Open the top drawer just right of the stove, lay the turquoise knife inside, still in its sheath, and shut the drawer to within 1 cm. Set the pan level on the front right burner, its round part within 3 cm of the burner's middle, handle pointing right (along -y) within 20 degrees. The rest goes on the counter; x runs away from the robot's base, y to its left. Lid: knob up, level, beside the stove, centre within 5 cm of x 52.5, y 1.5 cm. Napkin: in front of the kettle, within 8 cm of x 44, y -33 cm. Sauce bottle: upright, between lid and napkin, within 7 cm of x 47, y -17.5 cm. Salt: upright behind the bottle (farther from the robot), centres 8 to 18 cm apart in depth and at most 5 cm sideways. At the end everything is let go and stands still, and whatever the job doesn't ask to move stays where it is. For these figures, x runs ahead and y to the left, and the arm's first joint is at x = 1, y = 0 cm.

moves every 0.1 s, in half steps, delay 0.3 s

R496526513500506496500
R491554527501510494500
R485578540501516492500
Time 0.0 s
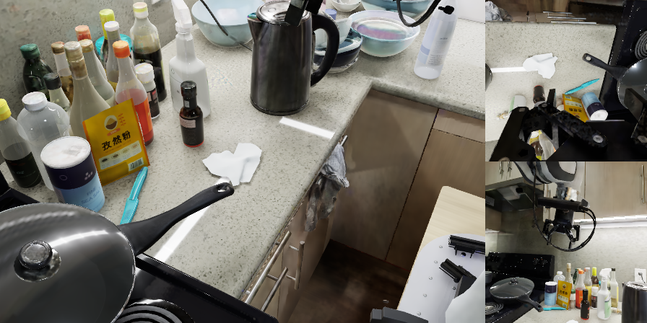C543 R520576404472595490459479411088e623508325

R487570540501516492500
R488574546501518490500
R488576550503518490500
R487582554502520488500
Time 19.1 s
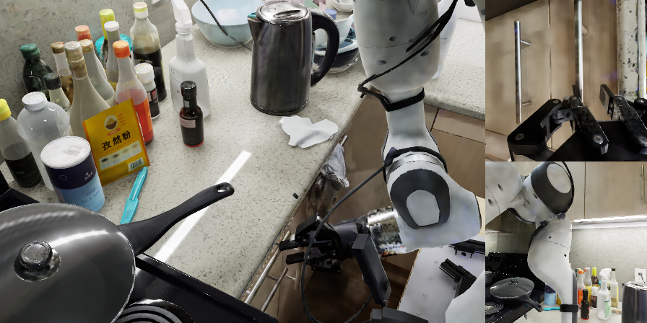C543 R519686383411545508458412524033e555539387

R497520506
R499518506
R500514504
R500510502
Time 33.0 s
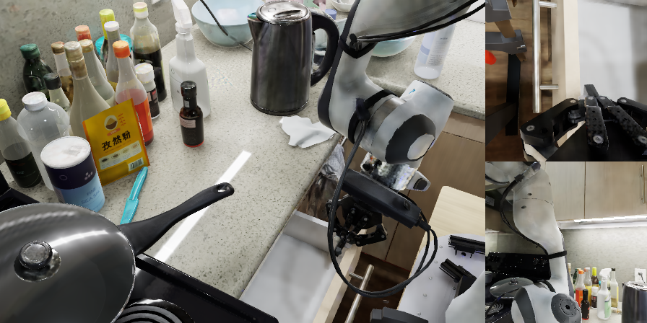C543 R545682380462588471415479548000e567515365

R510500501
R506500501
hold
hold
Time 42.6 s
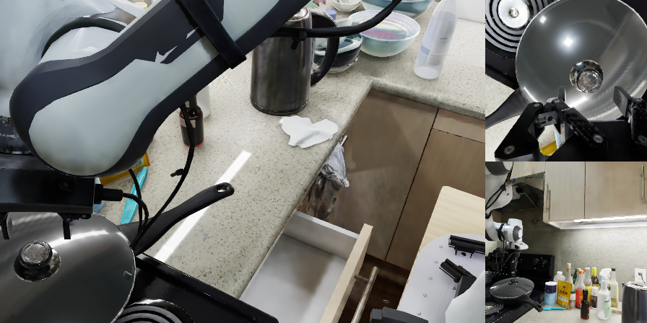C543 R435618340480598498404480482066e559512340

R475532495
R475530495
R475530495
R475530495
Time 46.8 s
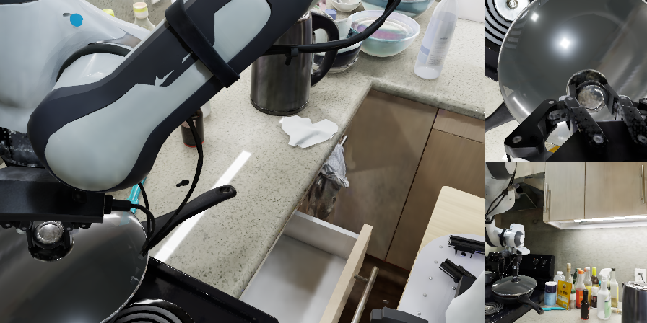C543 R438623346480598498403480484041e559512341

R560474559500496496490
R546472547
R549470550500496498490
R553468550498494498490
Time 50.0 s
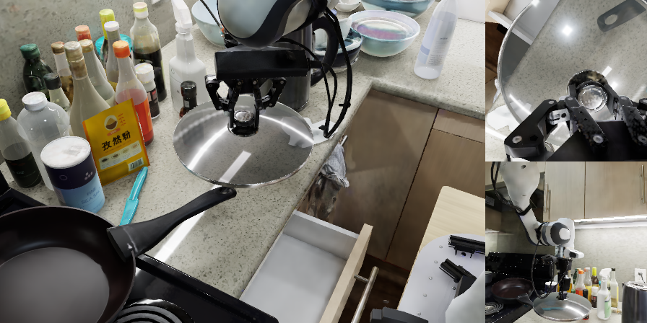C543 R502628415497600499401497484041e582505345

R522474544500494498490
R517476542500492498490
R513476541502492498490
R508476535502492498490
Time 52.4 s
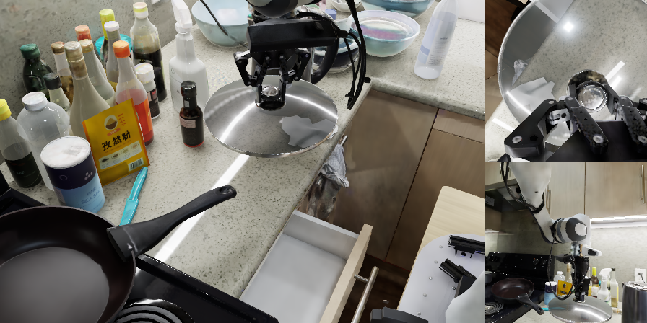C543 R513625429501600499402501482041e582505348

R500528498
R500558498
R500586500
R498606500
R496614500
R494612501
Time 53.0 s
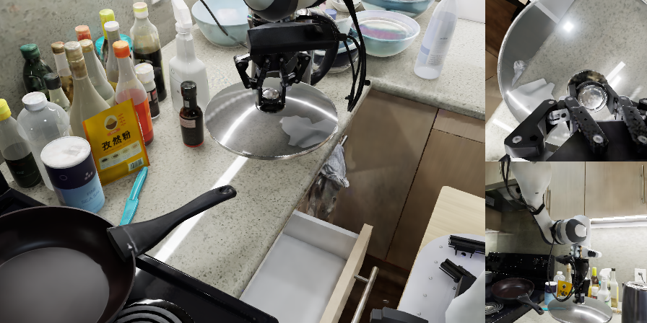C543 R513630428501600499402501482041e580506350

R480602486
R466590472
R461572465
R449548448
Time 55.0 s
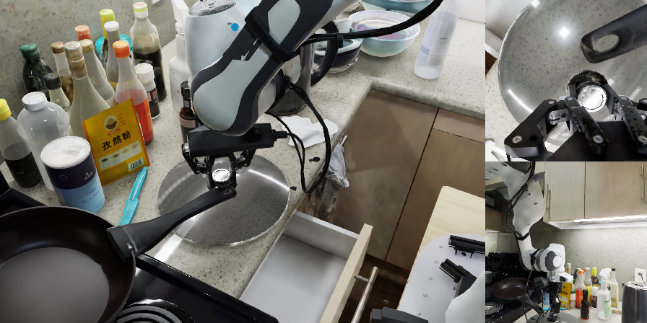C543 R490657403502600499402501480041e562514356

R485520490
R491518489
R495518491
R497516492
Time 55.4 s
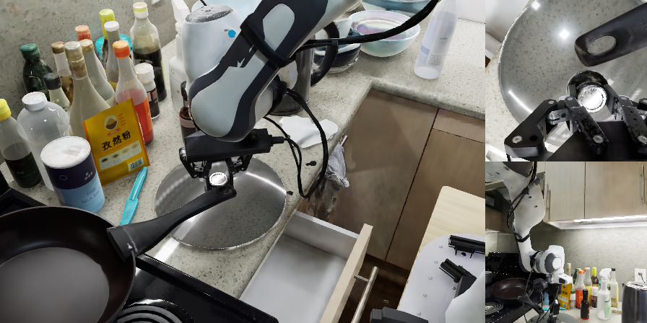C543 R488659403501600499402501479041e560515356

R499516492
R499516492
R499516494
R503514496
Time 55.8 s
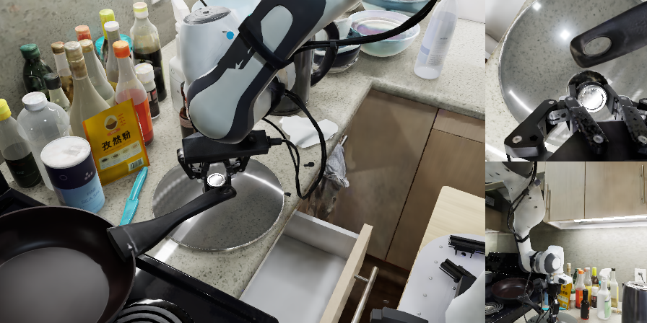C543 R487659402501600499402501480041e560515356

R508510497
R508510499
R508510499
R510510499
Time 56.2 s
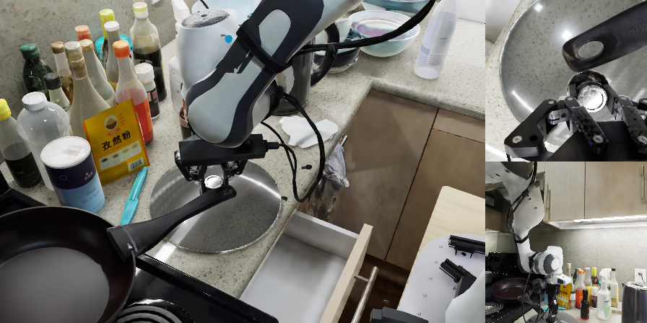C543 R486660402500600500402500481041e559515356

R510510499
R510510499
R510510499500502500518
R510510499500502500518
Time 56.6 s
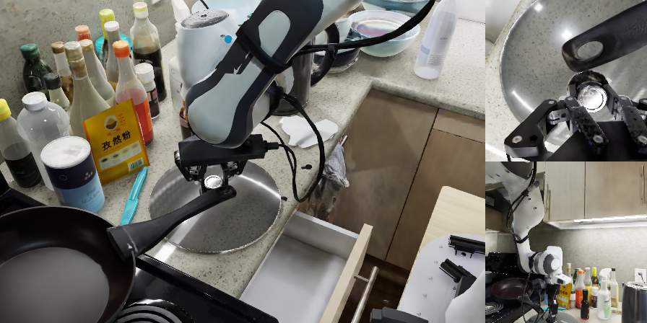C543 R486660402500600500402500481041e559515356

R510510499500502500518
R508508499500500500512
hold
R498494500
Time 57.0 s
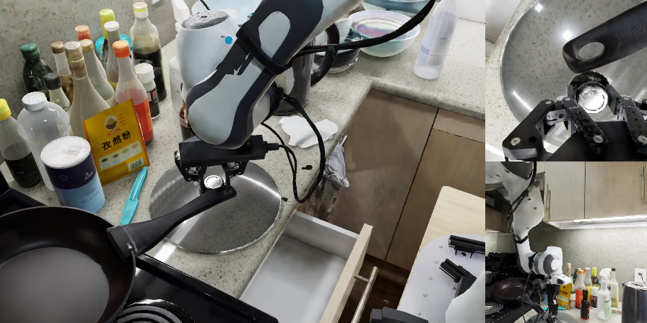C543 R487661401501600500402501482055e559515356

R500496500
R500496500
R500496500
R500496500
R500496500
R500496500
R494452501
R490410501
R466378488495502509500
R444362473492504513500
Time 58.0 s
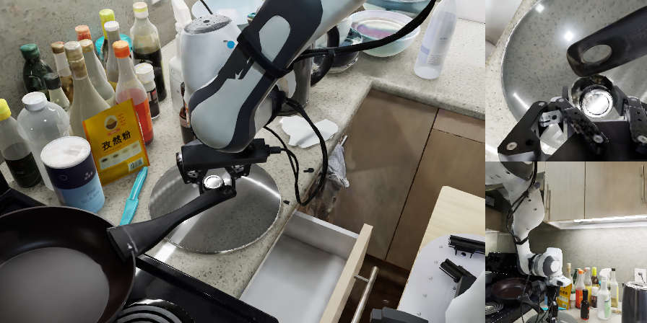C543 R487661401500600500402500482058e560515355

R429374444487508522500
R419394419483508526500
R435430401483506526500
R453456395483504522500
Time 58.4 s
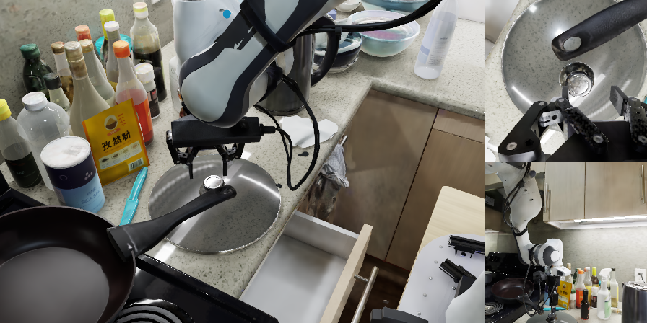C543 R480645400494600499401494485058e565511351

R469474397485504522500
R481486400487504522500
R489490399489506522500
R494492400491506521500
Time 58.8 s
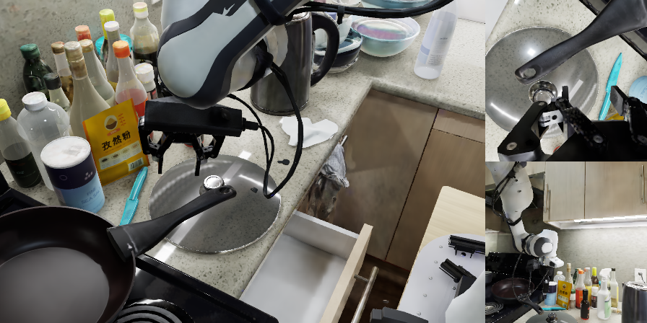C543 R470637386481598492402480490058e569508346

R495494398491504521491
R497494398491504521491
R498496402491504521493
R500496401493504521492
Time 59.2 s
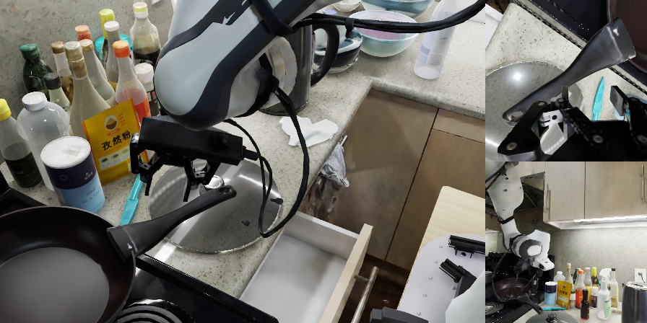C543 R468637372471595487405470495057e572507342

R498496404493504521491
R499496411494504519492
R497494430496502515500
R491498445496502513496
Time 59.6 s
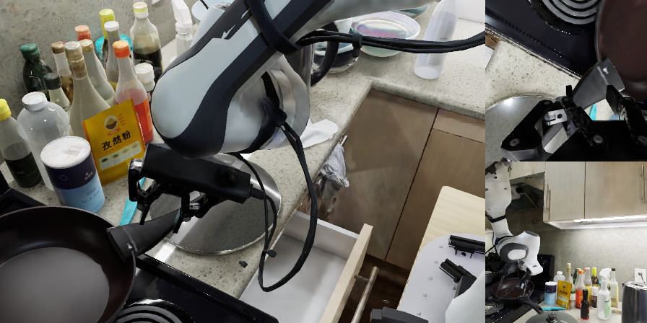C543 R467638357461591484408460500040e573506338

R485500458497500510500
R479502464497500508500
R478504468497500506500
R474506471497500506500
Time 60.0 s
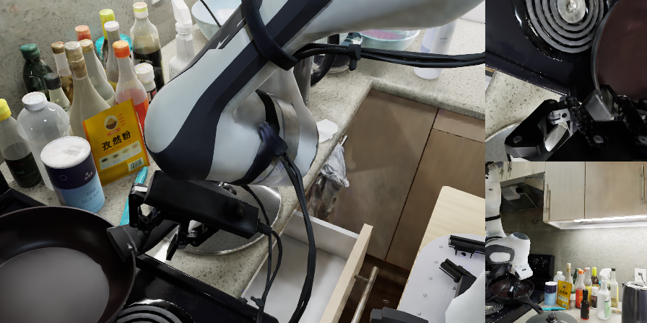C543 R467638348455588483411455502036e573506335

R470508473497500506500
R469508476499500506500
R469508476
R469508476499500506500
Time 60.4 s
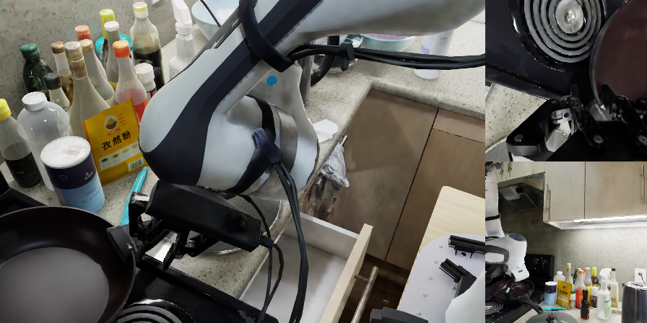C543 R467639345453586482412453503036e573506334

R471506479
R474504485
R476502489
R477500491
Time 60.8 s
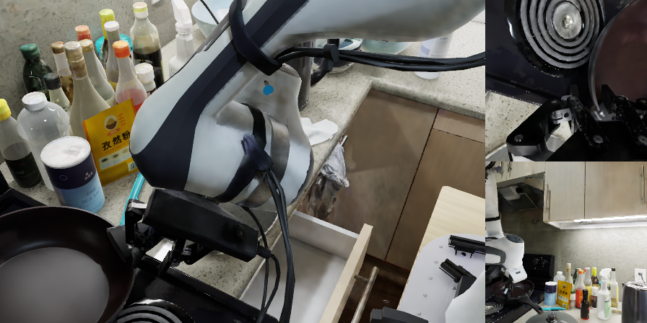C543 R465640343452586482413451504036e571507334

R481500492
R487500496
R494502499
hold
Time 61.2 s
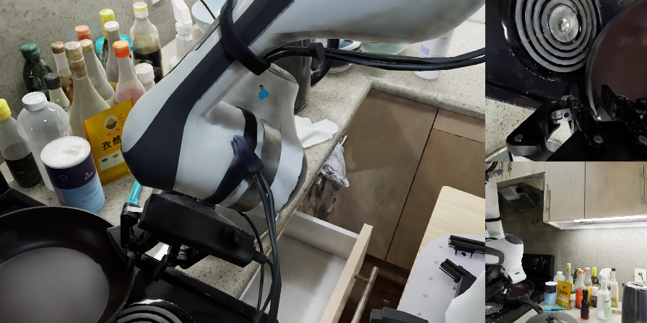C543 R463640341450585482413450504036e569507335

hold
R502498504
R502496504
hold
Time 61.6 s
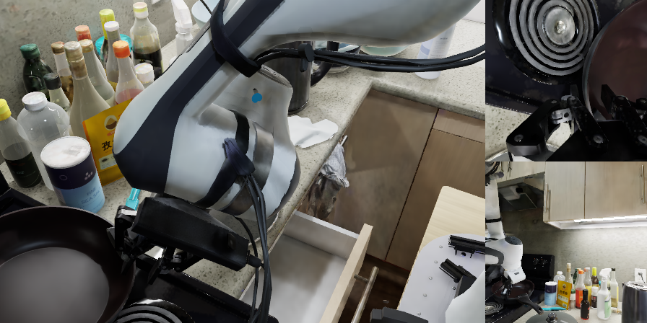C543 R462641341450585481413450504036e568508335

hold
R502498498
R502498498
R502498498
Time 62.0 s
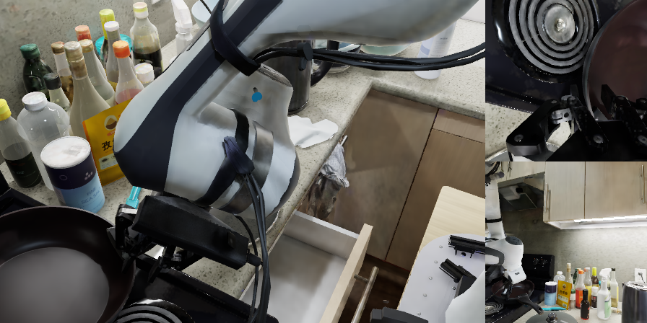C543 R462640341450585482414450504036e568508335

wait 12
R493518495
R485530490498498498500
R476542489
R470544490496498499500
R467544490
R467542492
R467538494
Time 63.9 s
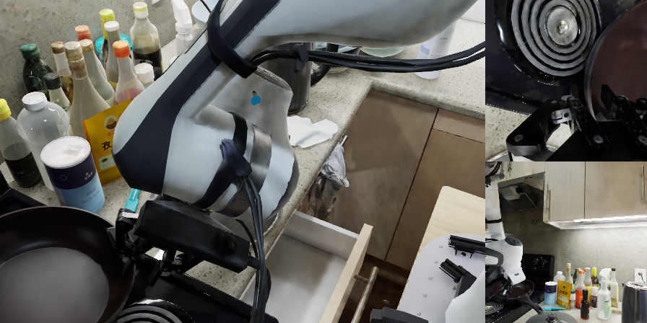C543 R462643340451585481413450502036e566508336

R469534496
R471532496
R471532498
R473530497
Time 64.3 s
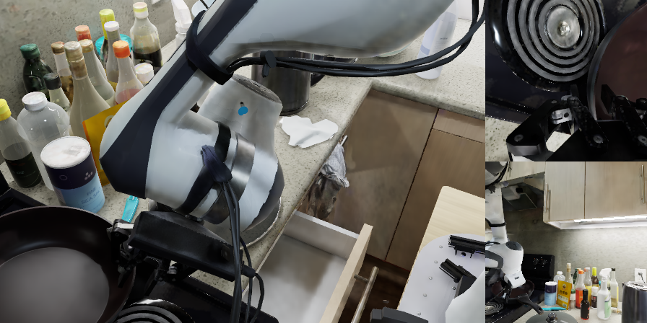C543 R459647339451585479413450502036e561510337

R478526499
R482522500
R484518502
R486516504
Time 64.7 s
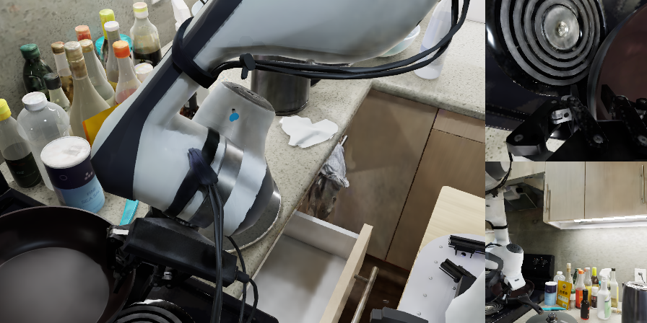C543 R458649338451584478413450502036e559512338

R486514504
R486514504
R488514501502504500464
R492512499502502500464
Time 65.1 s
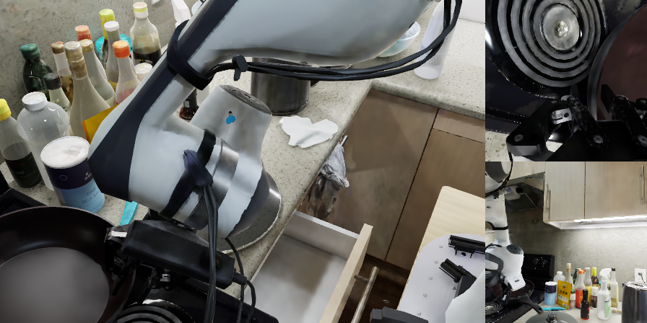C543 R457649338451584478413450502036e557513339

R496508499502500500466
R498502500502500500476
R498496502500500500485
R504498501500500498494
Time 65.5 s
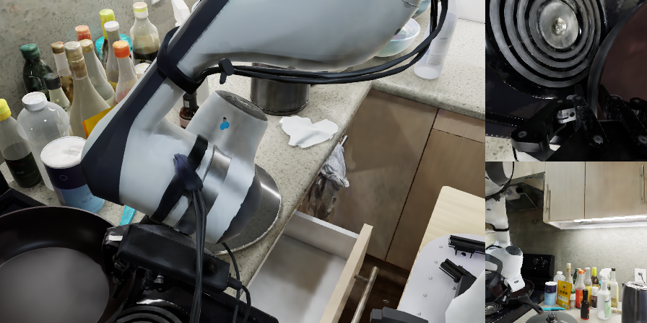C543 R456651338451585479413450503015e555514339

R506498501500500498494
R506498501500500498494
R506498501
R506498501
R506498501
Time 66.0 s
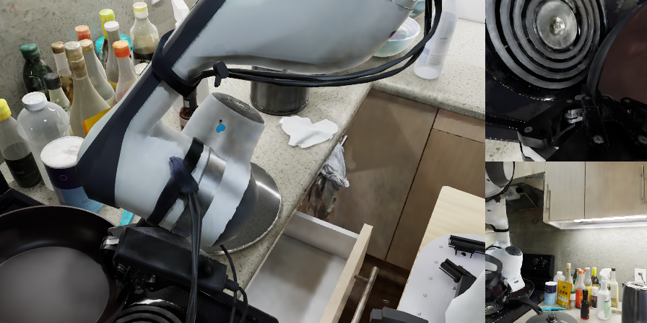C543 R455651338451585480413450503006e555514339

R506498501
R506498501
R506498501
R506498501
